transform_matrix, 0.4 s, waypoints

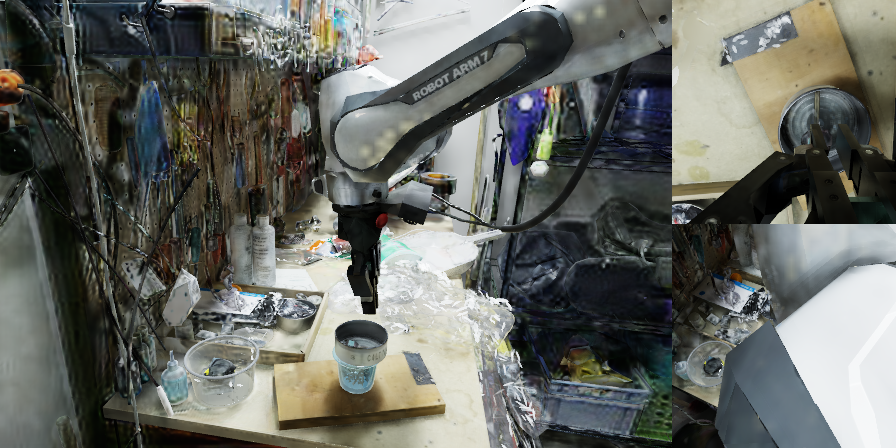R 549 -8 163, -12 -6 -99, -39 92 -1, 16. Camera 209 528 506, 57 -75 -32, -79 -61 2
matrix: -0.913 -0.391 -0.117 0.549 -0.386 0.920 -0.064 -0.008 0.133 -0.014 -0.991 0.163; gripper: 0.016

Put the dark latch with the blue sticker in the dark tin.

matrix: -0.918 -0.392 0.049 0.546 -0.392 0.920 0.021 -0.002 -0.053 0.000 -0.999 0.196
